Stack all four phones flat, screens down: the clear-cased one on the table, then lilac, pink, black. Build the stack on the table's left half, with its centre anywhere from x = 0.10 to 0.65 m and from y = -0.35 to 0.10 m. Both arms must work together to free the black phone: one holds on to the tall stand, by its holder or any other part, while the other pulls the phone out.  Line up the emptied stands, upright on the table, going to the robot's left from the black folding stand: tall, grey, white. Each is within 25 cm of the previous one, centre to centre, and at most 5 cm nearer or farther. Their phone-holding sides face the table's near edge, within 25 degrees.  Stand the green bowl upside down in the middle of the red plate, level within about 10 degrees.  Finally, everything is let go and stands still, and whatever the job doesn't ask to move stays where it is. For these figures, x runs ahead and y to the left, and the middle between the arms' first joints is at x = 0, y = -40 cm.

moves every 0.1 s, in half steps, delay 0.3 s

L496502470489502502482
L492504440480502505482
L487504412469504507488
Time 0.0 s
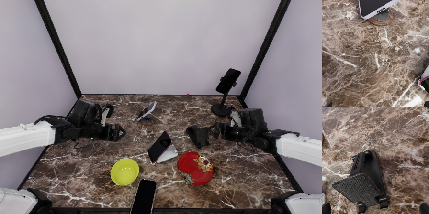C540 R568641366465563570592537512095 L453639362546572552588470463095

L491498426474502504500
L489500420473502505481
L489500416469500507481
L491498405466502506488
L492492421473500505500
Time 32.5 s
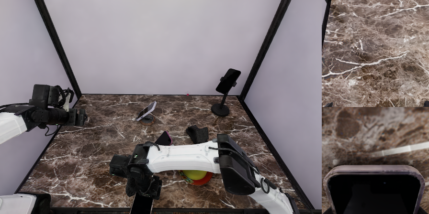C540 R487667308500600501598500480076 L409625372502572569600500497094

R496424509500500507490 L559502478499510471500
R491402524500500516490 L576504471496514463500
R495392538501500525490 L582512462491516459500
R496388540502502527490 L575520462488516461500
R495370557505502539490 L576524456487516459500
R494366564507504547490 L578522455486516457500
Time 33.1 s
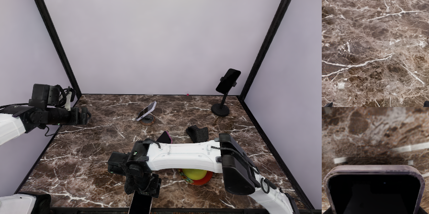C540 R486662309498600500598502482076 L419622370518569570598484491094

R496384559507502547490 L572520457485516460500
R491384562509502553490 L576516456485516455500
R484384563510500559490 L580514454484518454500
R482398551509500553490 L567516457485516460500
R481390554511502561490 L572512452483518456500
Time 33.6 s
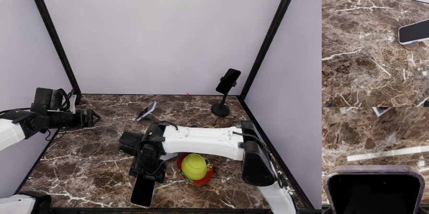C540 R489648319481598503596520481076 L431622365539566565591462484094

R478384553513502567490 L575508450481518453500
R484382551514502573490 L585506444478522448500
R481372558517502578490 L589502439476524445500
R471370557517502583490 L585496439475526443500
R467372553518502585490 L582492439475526443500
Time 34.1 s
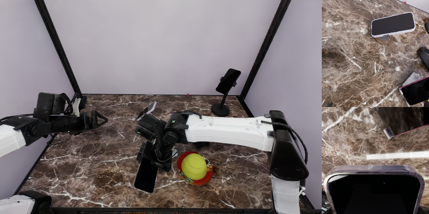C540 R492641325461592505590539479076 L442622359557558557579442480094

R463378548519500586490 L578488439473528444500
R464378545519500586490 L575484438471530445500
R464372545520500588490 L568478438472532447500
R462364546523500592490 L565478437471532448500
R467356546525500592490 L558478437470534450500
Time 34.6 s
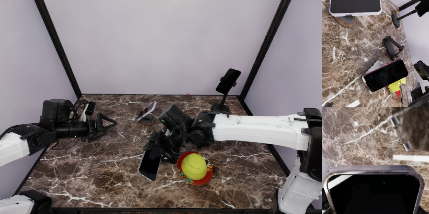C540 R494634332434575510572566479076 L455620351580543542554418480094

R470350544527500591490 L554478439468536451500
R473356533525500576490 L538486454477528465500
R475360524522500564490 L523494465484522477500
R486356523526498566490 L521488462482524478500
R497356525527498572490 L527484456478532471500
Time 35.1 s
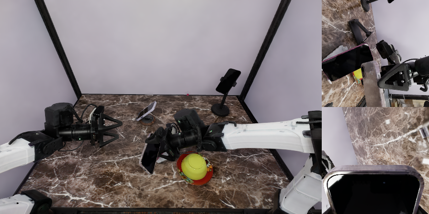C540 R493631338415550515547586482076 L466615344594522525526404486094

R512356528531500579490 L533482450471540468500
R518346529535500584490 L533478447469544465500
R511350522533498574490 L520480455477534474500
R504360511528496558490 L508486463488524484500
R500384507523496542490 L500496469493516492500
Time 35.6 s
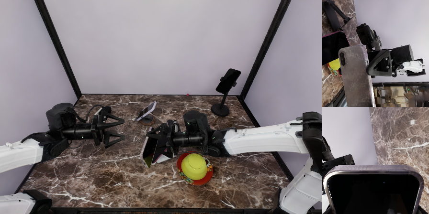C540 R494623342405524520522597489076 L471609340600505507505400496094

R501408502517498532490 L499508475493512497500
R503420505515498528490 L499516479491508501500
R505426504514500527490 L499522482492506502500
R505430504512500523490 L499524487491504505500
R505442504511500519490 L499516491495504503500
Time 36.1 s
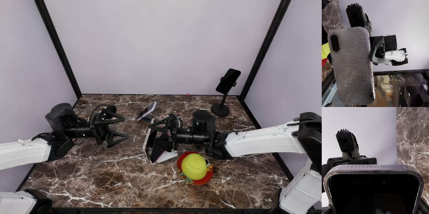C540 R493616342402511519510599495076 L472605337600498500498400497094

R504452502509500515490 L500508496
R503460501509500511490 L499508498
R502468499507500508490 L500506500
R502478499505500504490 L501504502
R500488500
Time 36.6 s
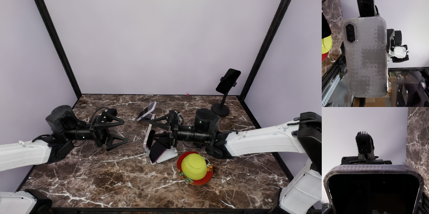C540 R493610343402502519502600498076 L472607335600499498499400499094

hold
R498504504
R498504504
R498502504
R497504502
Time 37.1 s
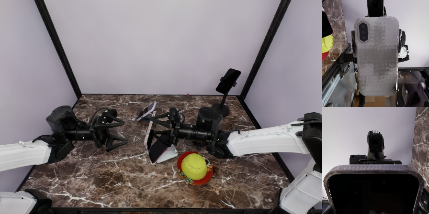C540 R494607343402500519500600500076 L472608335600500498500400500094

R497504502
R498504504
R497504502
R498506501
R498508501
R500508500
R500508500
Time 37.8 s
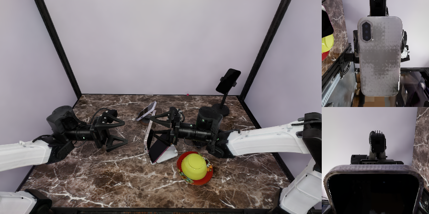C540 R494607343402499519500600500076 L472608335600500498500400501094

R500506500
hold
hold
L529496499
L559492497
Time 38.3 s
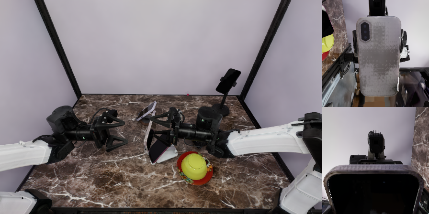C540 R494607343402500519500600500076 L472608335600500498500400501094

L566490500
L563482508505492497500
L553482515508488498500
L550482517508488498500
L542482515507490496500
L531484516507490496500
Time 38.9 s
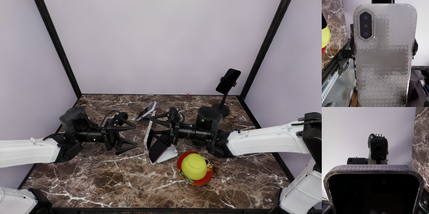C540 R494607343402500519500600500076 L483609333600502495502400503094

L525486515507492496500
L523480512509494495500
L522476510509494495500
L520476509509496495500
L520478509508496493500
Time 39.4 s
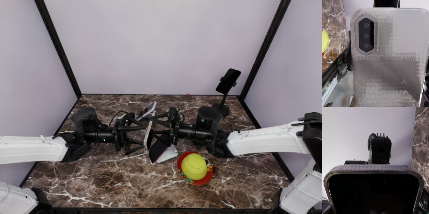C540 R494607343402500519500600500076 L490610333600503497503400503094

L521482511509496495500
L515484510507496496500
L508478509508496493500
L502476508509496492500
L501478506508498493500
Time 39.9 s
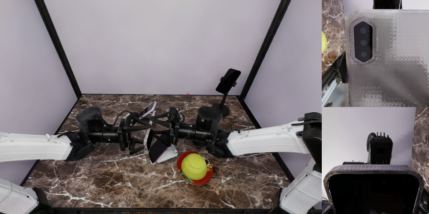C540 R494607343402501519500600500076 L494610333600503497503400503094

L501478506508498493500
L501478506508498493500
L501480506508498493500
L500482504507498496500
L499490503
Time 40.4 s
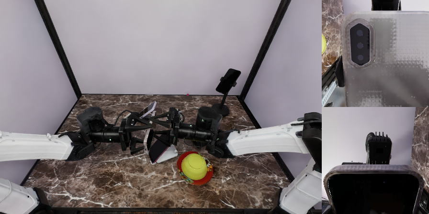C540 R494607343402501519501600500076 L494609334600502498503400502094

L501496502502500499460
L500500500500500500460
L500500500500500500460
R499504498 L499496498502500499460
R499504498 L499496498502500499460
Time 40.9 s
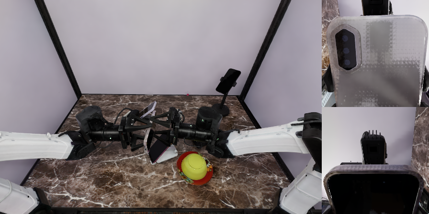C540 R494607343402500519500600500076 L494608334600501499501400500076

R499504498 L497496499502500499460
R499504498 L497496499
R499504498 L499496498
R499504498 L499496498
R499504498 L499496498
R499504498 L500496500
R499504498
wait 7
R500504500500500500520
R500504500500500500520
R501504502500500500518
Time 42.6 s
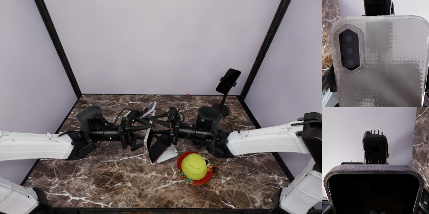C540 R494607343402500519500600500076 L494608334600501499501400500076

hold
hold
hold
hold
hold
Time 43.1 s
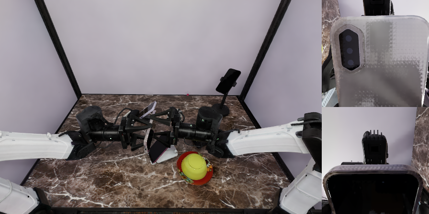C540 R494607343402500519500600500094 L494608334600501499501400499076

R531498498499502498500 L480510494504500507490
R561498496501506497500 L461524486511500514490
R565496496501506497500 L460528484512500516490
R560488510502512492490 L458552476518502526490
R542486524501518486490 L461584470520504537490
R524498539499526475482 L458618462518506550490
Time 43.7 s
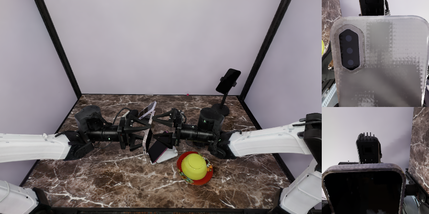C540 R500608343402501522501600500092 L491605333600503500503400492076

R511500554498532466488 L455632460520508556490
R502498569499538463481 L451636462519508559490
R500498573499540459487 L450636460520512560490
R501518572496542455481 L445632459520514560490
R498536567493540450488 L440626459520516560490
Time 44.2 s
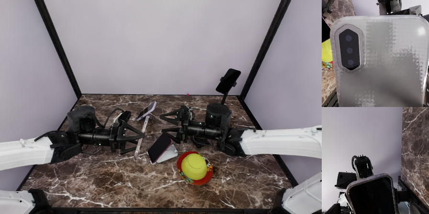C540 R502607349406512533512599499069 L485614328598522501521405476076

R497556565492540449493 L438616460521520558490
R499560564494540448500 L437606461521522558490
R502558564497540448500 L434596465521524555490
R502554564500540449500 L434584468521526555490
R502552564503540451500 L431572474522528552490
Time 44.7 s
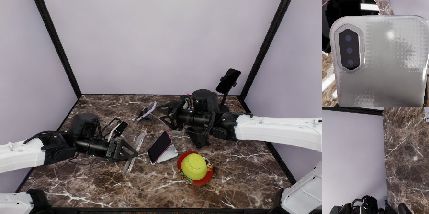C540 R500609362421533552534594493050 L476631324586551501547421460076

R503554563506542452500 L431568479521530550490
R505554562509540453500 L426566482519530551490
R507552561513540452500 L422566484518530552490
R510544559516538453500 L419564490516530553490
R513540556519538451500 L415562495514530554490
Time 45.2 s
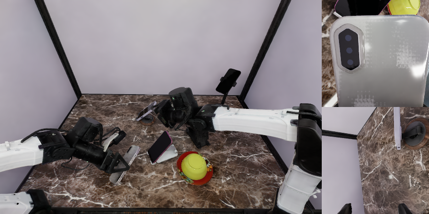C540 R496619374445550567555582484050 L466642322569572501559445441076

R517522536515530463500 L410562503513530556490
R521506520511520475500 L407560505513530556490
R525492506507514484500 L404556511510530555490
R519480505506510491500 L403552514510528555490
R515480502505508492500 L409552515508526551490
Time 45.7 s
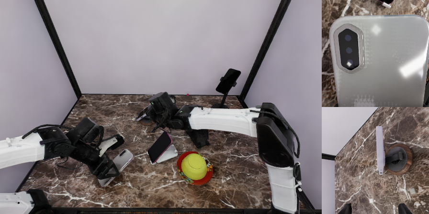C540 R494629383468554578569569480050 L454649324548588506559473424076

R512482500504506495500 L417552510505524546490
R507482500502504496500 L433546501498518539490
R503486498 L445550491493512530490
R501488497 L456552485489508525490
R501492497 L463554481488506519490
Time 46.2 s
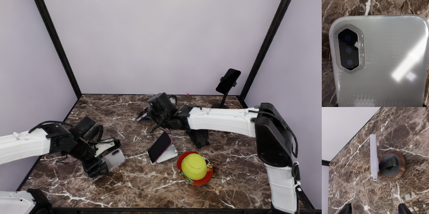C540 R497628384473554580571567478050 L442655332526596514551498414076

R501494497 L465554477487502517490
R501494497 L467554473485500514490
R500494500 L471552471484500512490
R500494500 L472552470484498512490
R500494500 L474554469481498511490
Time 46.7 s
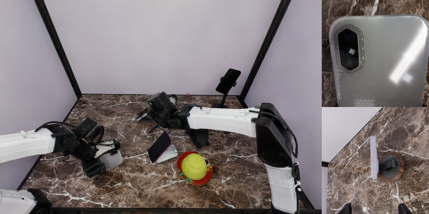C540 R497628384474554580572566478050 L440659333521596516548504412076

R500494500 L473552467481498511490
R500494500 L473546467481498511490
R500494500 L473538467483498510490
R500494500 L473534467483496510490
L472534465483496510490
